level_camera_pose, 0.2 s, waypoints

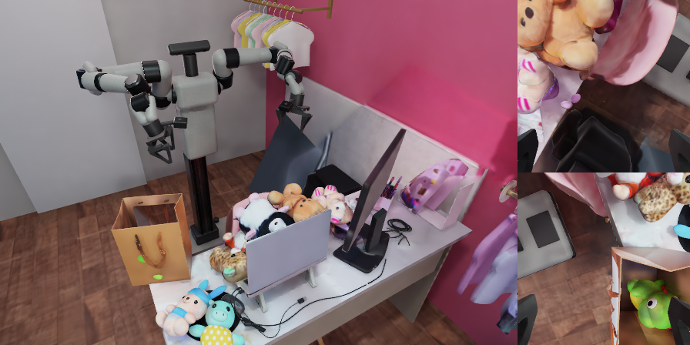R -307 555 927, 34 94 4, 12 0 -99, 89. L 132 558 1140, -14 96 -22, -86 -1 51, 89. Base. Camera 1013, 0 56 83, 100 0 0
R423639482534594504512500401089 L533640535486596478414499551089 B500500500

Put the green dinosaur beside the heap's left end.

L533640535486596478414499551090 B509495500
